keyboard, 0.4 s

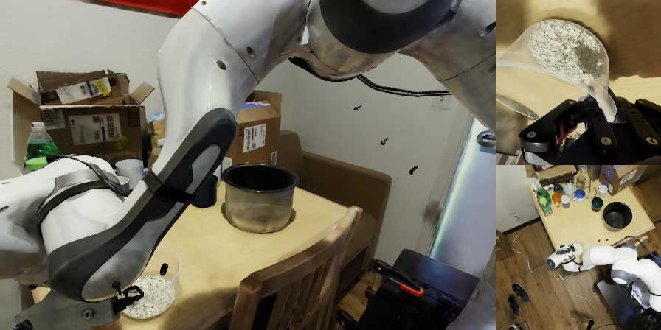R -233 411 445, 15 76 64, -96 26 -8, 13. Camera 456, 2 33 94, 100 -6 0

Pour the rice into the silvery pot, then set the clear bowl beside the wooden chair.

> d13 r63 w29 k5 e7 j3 x13
